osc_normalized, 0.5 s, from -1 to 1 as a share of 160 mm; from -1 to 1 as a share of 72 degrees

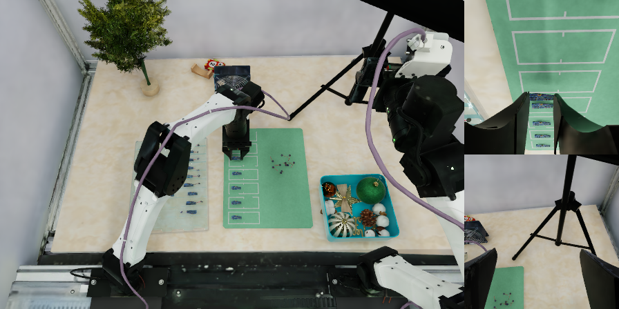R 315 -265 424, 99 -7 -11, -8 -100 -4, 86. L 360 27 36, 11 -1 -99, -1 -100 1, 27. Camera -155 16 959, 49 2 -87, 0 -100 -2

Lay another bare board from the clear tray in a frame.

[0.000, 0.000, 0.000, 0.000, 0.000, 0.000, -1.00, -0.002, -0.002, -0.044, -0.002, 0.000, 0.000, 0.53]
